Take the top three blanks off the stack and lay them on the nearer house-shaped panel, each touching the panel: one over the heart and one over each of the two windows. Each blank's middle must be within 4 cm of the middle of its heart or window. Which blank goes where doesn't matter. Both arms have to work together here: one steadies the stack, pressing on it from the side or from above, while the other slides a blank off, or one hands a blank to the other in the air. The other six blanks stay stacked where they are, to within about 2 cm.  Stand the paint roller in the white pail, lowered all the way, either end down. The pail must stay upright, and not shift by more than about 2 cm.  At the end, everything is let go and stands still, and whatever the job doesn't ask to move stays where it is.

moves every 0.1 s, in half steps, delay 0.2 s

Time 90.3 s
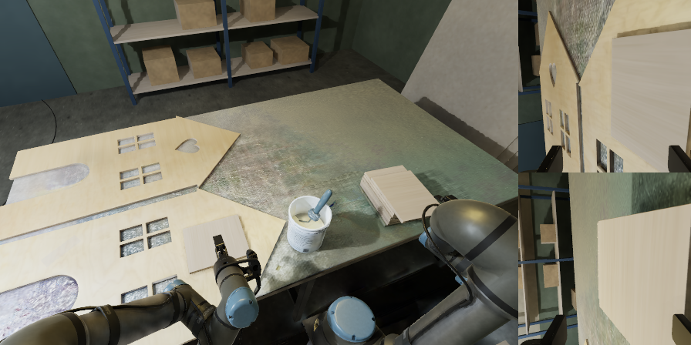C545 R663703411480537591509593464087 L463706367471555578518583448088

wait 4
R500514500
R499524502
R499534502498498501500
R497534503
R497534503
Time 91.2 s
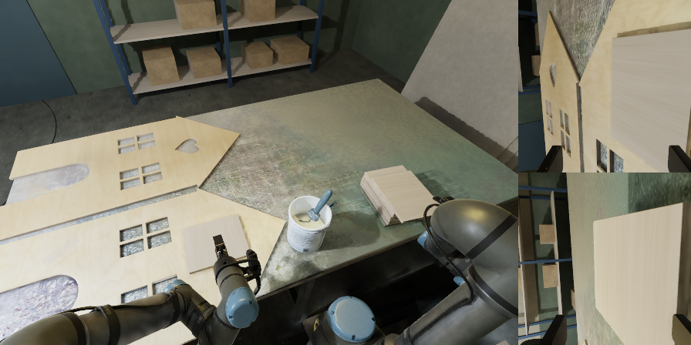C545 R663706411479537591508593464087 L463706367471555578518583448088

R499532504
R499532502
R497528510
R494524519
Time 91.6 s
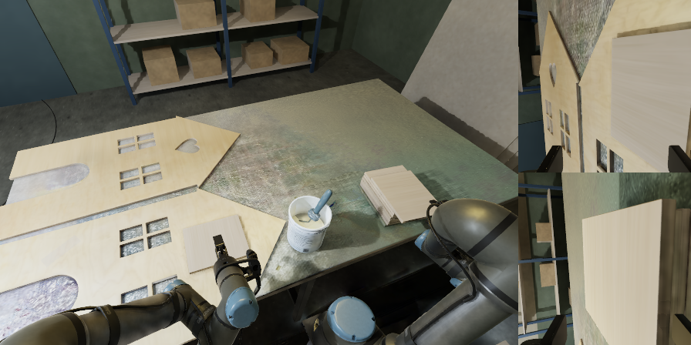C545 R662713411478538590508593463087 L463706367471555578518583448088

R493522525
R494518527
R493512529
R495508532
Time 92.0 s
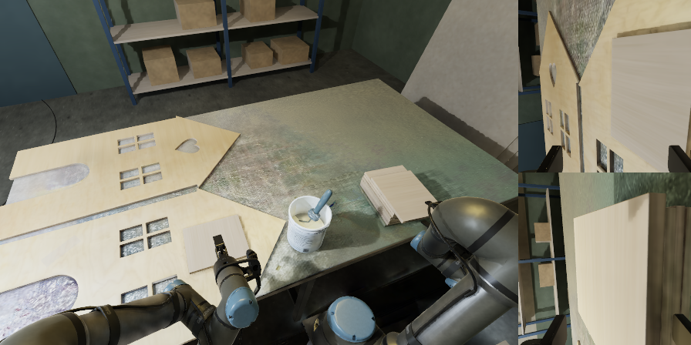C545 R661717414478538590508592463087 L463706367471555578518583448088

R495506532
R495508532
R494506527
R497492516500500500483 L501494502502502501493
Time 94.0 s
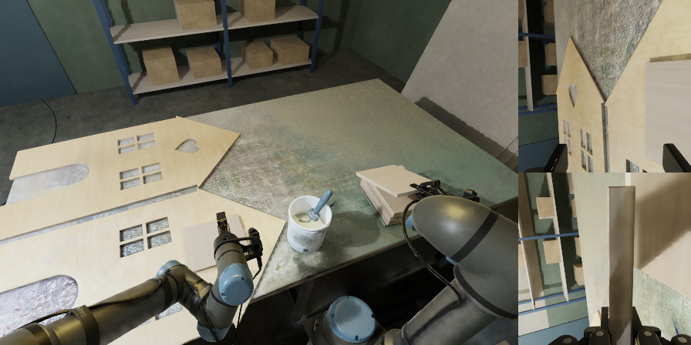C545 R640689422464538585506592462016 L468685378481553583515585449081

R381426500498478512490 L517432534503510497500
R381426500498476512490 L515432534503510497500
R381426500498476512490 L515432534502510499500
R381426500498476512490 L515432534502510499500
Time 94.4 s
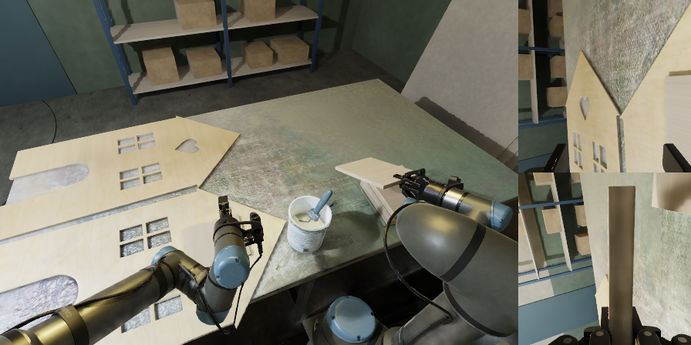C545 R619676422449536578504592461016 L471673384487552584513585449081

R381426500498478512490 L517430534502510499500
R379426500498478512490 L517432534503510497500
R379426500498476512490 L517430534503510497500
R381426500497476512490 L515432534503510497500
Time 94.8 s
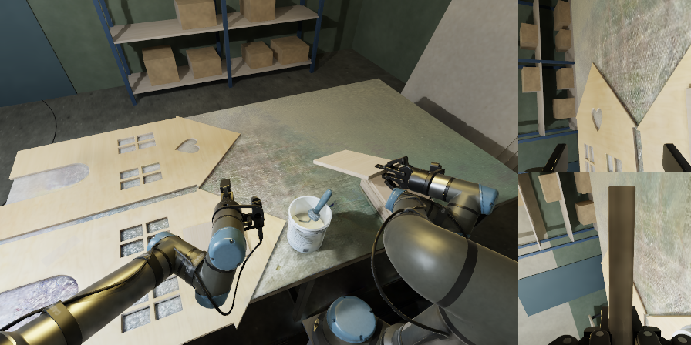C545 R595662422434532568503591460016 L474659391494551586511586450081

R383426501497476512490 L517430534502510499500
R382424498498476512490 L517432534501510498500
R382426498498476512490 L518432532502510499500
R382424498498476512490 L515434534503510497500
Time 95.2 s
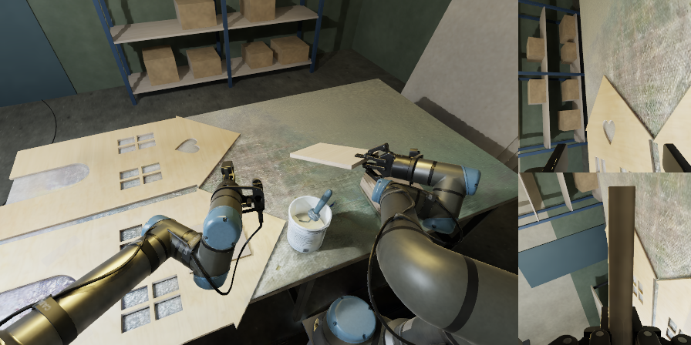C545 R574650423423529557502590457016 L477646397500549587509587451081

R383424501498478512490 L515432534503510497500
R384424499498478512490 L516434536501510498500
R382424498498478512490 L517436534501510498500
R382426498498476512490 L517436534502510499500
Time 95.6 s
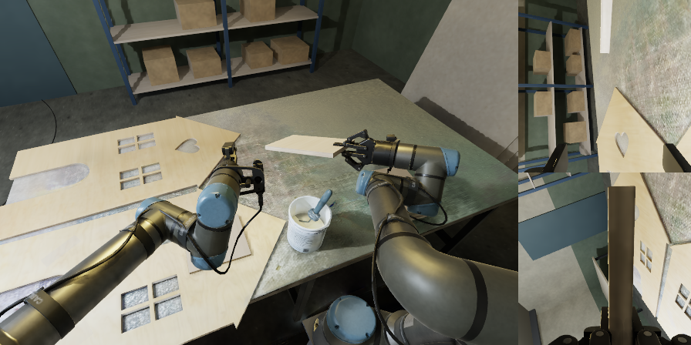C545 R553637423414523545501590456016 L480633403507548587507587452081

R382424498498476514490 L517436534503510497500
R384426499498476514490 L518436537502510499500
R384426499498476514490 L516436536501510498500
R388430498498478512490 L517438534501510498500
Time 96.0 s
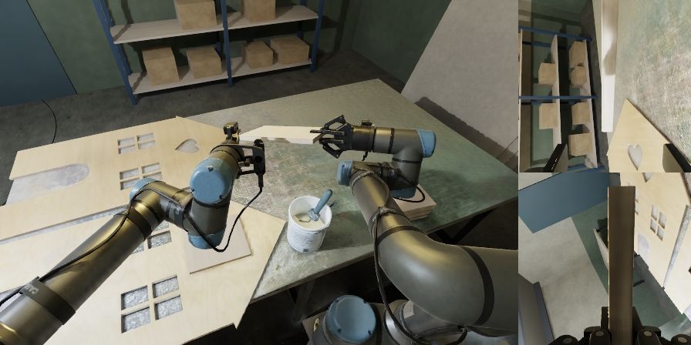C545 R534626423407517533501589455016 L483623408512546588506588453081

R392432499498478512490 L516440532502510499500
R419450499498484508490 L513456525502508499500
R442462499498488506490 L509470519
R474482496 L503490509
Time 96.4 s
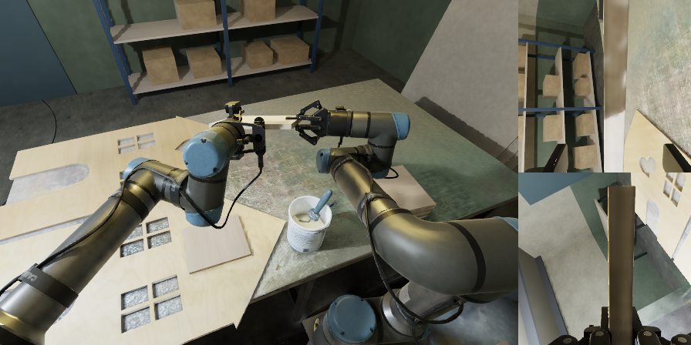C545 R515614423403511520500589454016 L486611414518545587504588453081

R488490498 L502498507
L499504502
L501504502
hold
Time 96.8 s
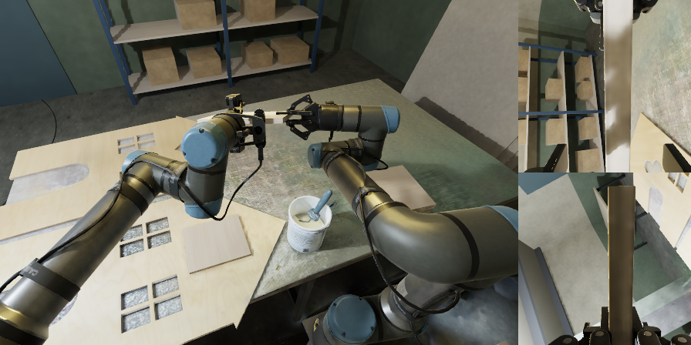C545 R509611423402509517500588453016 L486608416519545587504589454081

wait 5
L500500500500500500460
L499500502500500500460
L501500502500500500460
L501500504500500500460
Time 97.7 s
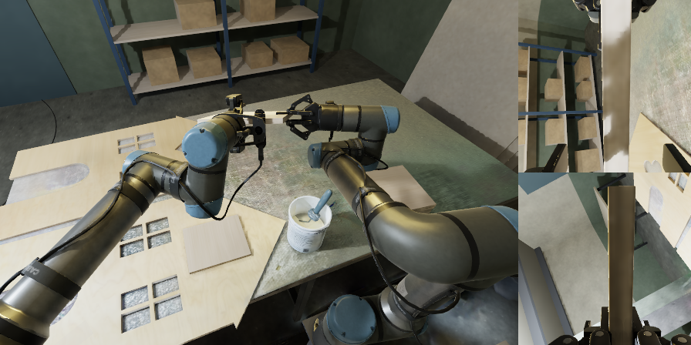C545 R509611423402509517500588453016 L486608416519545587504588454073

L499500502500500500460
L499500502500500500460
L500500500500500500471
L500500500500500500485
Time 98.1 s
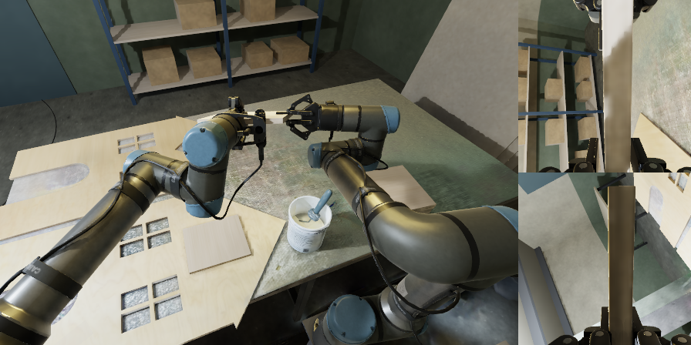C545 R509610423402509517500588453016 L486609416519545587504588454023

L500500500500500500485
L500500500500500500485
R502500501500500500540
R502500501500500500540
R504500499500500500540
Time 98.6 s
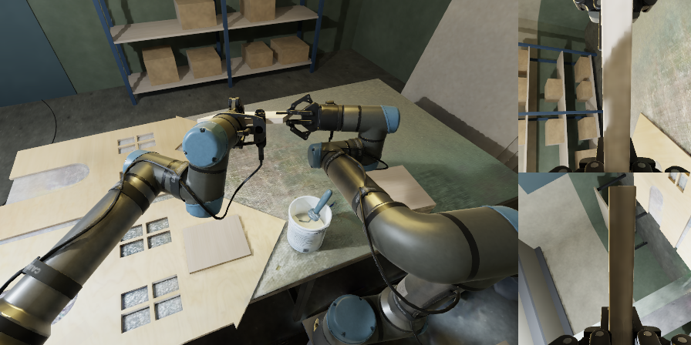C545 R509610423402509517500588453016 L486608416519545587504588454016

R506502500500500500540
R506502500500500500540
R502502501500500500534
R501502502500500500520
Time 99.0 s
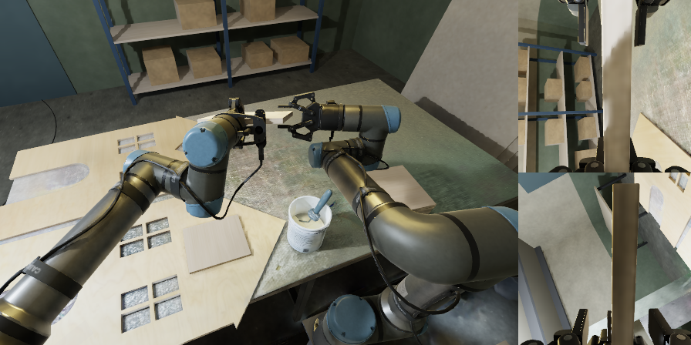C545 R510610422402509516500589454066 L486609416519545587504588453016

R499502502498500499507
hold
hold
hold
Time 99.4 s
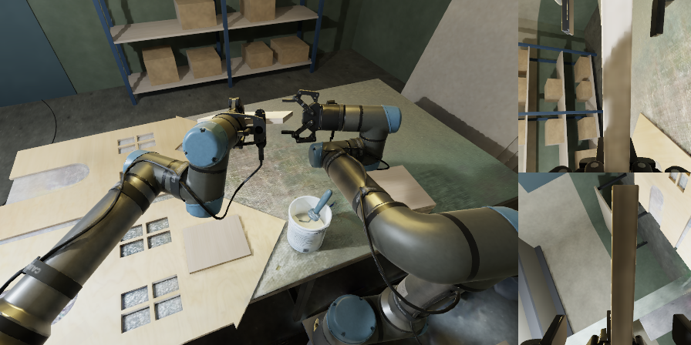C545 R510610422402509516500588453087 L486609416519545587504588454016

hold
R503504511500502500500
R510510543499510498500
R526522589494520492500
R543538636491530487500
R565558674487536481500
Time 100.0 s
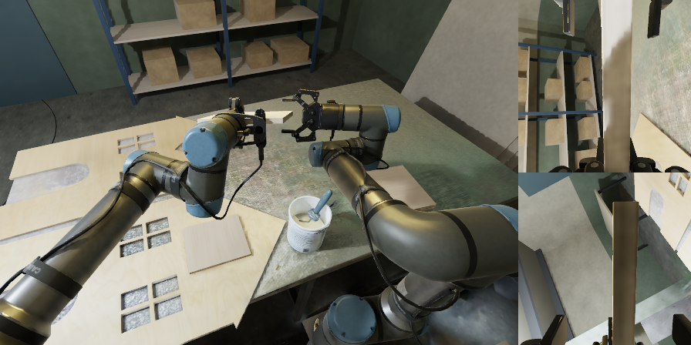C545 R511611427402510519500588453087 L486609416519545587504588454016

R589582700485542475500
R620608715482546468500
R649636715478548462500
R677660703473548457500
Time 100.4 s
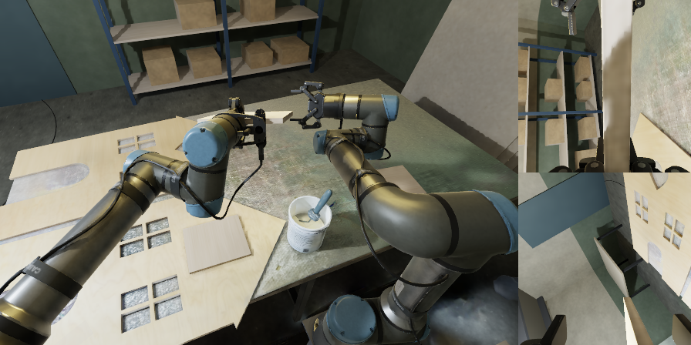C545 R523622458412524540499584446087 L486609416519545587504588454016

R622610624482530470500
R640622606481528467500
R669646598474528461500
R652630585475524465500
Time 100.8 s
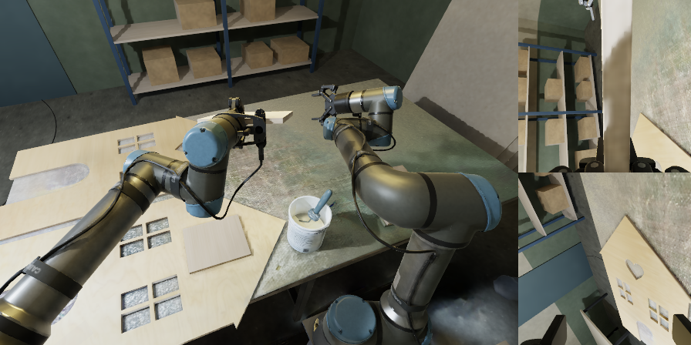C545 R550647490433550555503576435087 L486609416519545587504588454016

R658632559473518463500
R678648538468516459500
R661630533471516464500
R656626509468512468500
